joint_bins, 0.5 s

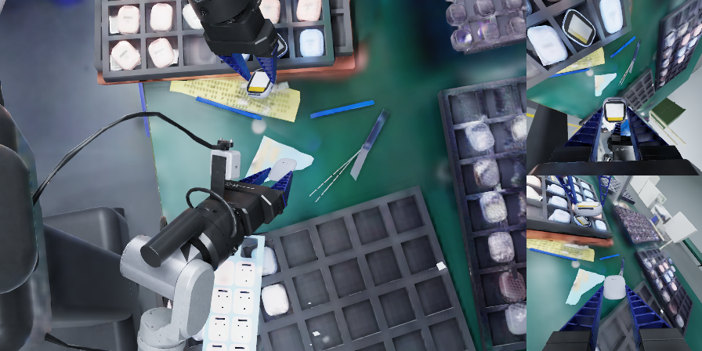R joints -35 -23 39 -126 -14 73 -101, 422 57 171, 64 56 -53, 77 -39 50, 41. L joints -43 77 -21 -106 97 73 -5, 422 214 214, 29 -42 -86, 80 -39 46, 44. Camera 354 -167 1232, 4 21 -98, 98 -19 0

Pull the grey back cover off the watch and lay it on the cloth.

118 143 130 153 119 135 131 89 163 161 145 116 146 127 126 0
